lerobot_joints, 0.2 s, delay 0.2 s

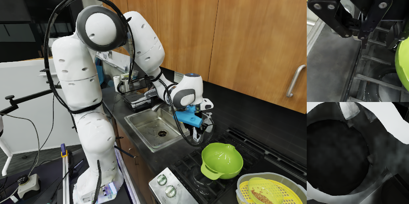R joints 3 -1 -9 -148 -6 154 -20, 475 -47 373, 11 -4 -99, 34 -94 7, 37. Camera -5 -503 912, 41 79 -46, 88 -48 -4
{"j1.pos": 3.3, "j2.pos": -0.6, "j3.pos": -8.9, "j4.pos": -147.5, "j5.pos": -6.0, "j6.pos": 153.7, "j7.pos": -20.2, "grip.pos": 41}

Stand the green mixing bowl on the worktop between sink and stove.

{"j1.pos": -0.5, "j2.pos": -0.4, "j3.pos": -12.9, "j4.pos": -145.4, "j5.pos": -4.5, "j6.pos": 151.3, "j7.pos": -34.7, "grip.pos": 41}
